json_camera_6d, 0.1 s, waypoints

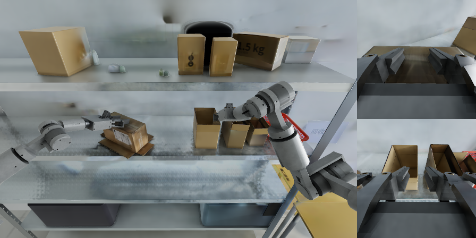R 206 -2 794, 0 8 100, 100 0 0, 33. L -295 3 901, 46 -8 88, 86 28 -42, 51. Base. Camera 652, 0 -83 -55
{"right": {"position": [0.206, -0.002, 0.794], "rotation": [-0.003, -0.997, 0.083, 1.000, -0.003, 0.001], "gripper": 0.033}, "left": {"position": [-0.295, 0.003, 0.901], "rotation": [0.213, -0.956, -0.200, 0.861, 0.280, -0.425], "gripper": 0.051}, "base": [0.000, 0.000, 0.000]}

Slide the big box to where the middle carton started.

{"right": {"position": [0.205, -0.002, 0.794], "rotation": [-0.004, -0.996, 0.084, 1.000, -0.004, 0.002], "gripper": 0.034}, "left": {"position": [-0.313, 0.001, 0.903], "rotation": [0.214, -0.956, -0.199, 0.864, 0.281, -0.417], "gripper": 0.052}, "base": [0.000, 0.000, 0.001]}
